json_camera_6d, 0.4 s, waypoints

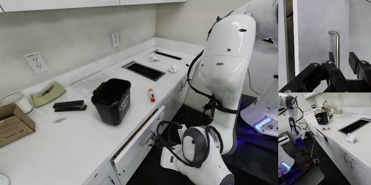R 85 259 600, -41 4 91, 49 86 18, 32. Camera 487, 0 -76 -65
{"arm": {"position": [0.085, 0.259, 0.600], "rotation": [0.772, -0.517, 0.370, 0.485, 0.855, 0.182], "gripper": 0.032}}

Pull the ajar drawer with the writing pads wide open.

{"arm": {"position": [0.053, 0.271, 0.630], "rotation": [0.766, -0.529, 0.366, 0.485, 0.849, 0.212], "gripper": 0.032}}
